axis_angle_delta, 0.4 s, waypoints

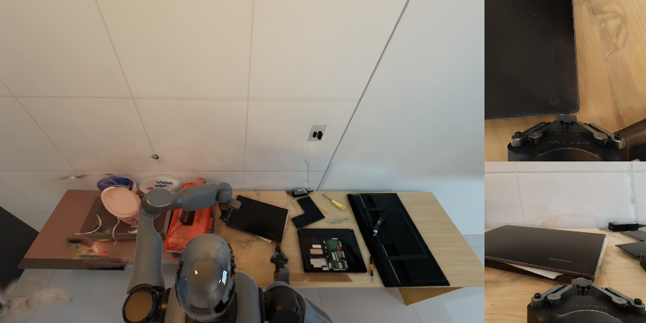R 367 -305 22, 95 -7 -30, -7 -100 -1, 0. L 498 -8 21, -6 -2 -100, -91 41 5, 0. Camera -126 -61 1269, 67 -3 -74, -2 -100 3

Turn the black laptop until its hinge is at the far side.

right position: 1.1 -1.1 0.4; rotation: -0.41 -0.91 -0.10 0.8
left position: -0.8 -1.5 0.0; rotation: -0.97 0.15 -0.20 2.0
